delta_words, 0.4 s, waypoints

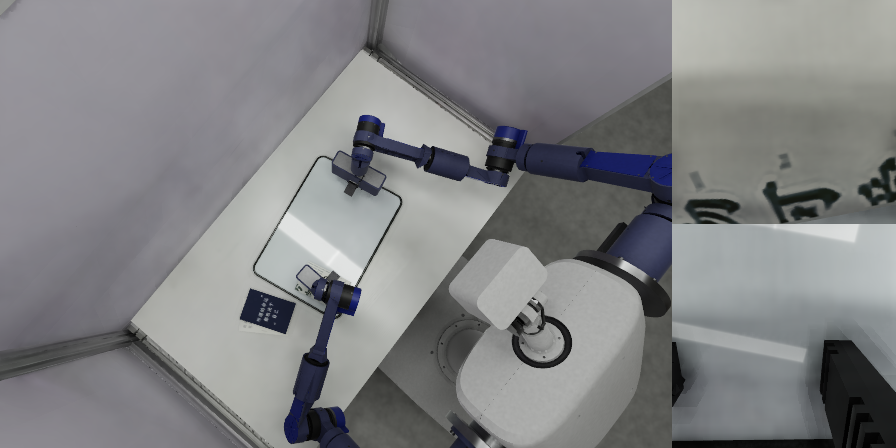R 65 1261 316, 0 100 0, -87 0 49, 38. L -30 1258 0, 0 100 0, 76 0 -65, 71. Camera 1277, 0 99 15, 100 0 0

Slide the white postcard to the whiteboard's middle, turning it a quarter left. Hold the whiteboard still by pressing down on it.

R right 0 close 2 L right 6 away 31 ccw 17 close 2
